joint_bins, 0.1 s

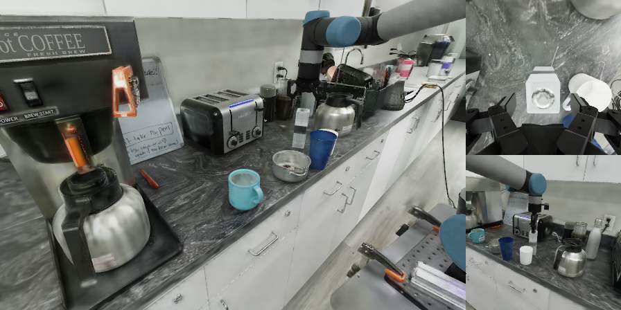R joints -194 -73 88 -106 -90 38, 619 -17 167, 1 0 -100, -79 -62 -1, 70. Camera 47 639 425, 75 -44 -49, -52 -85 -2

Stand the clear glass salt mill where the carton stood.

128 128 129 127 128 128 209
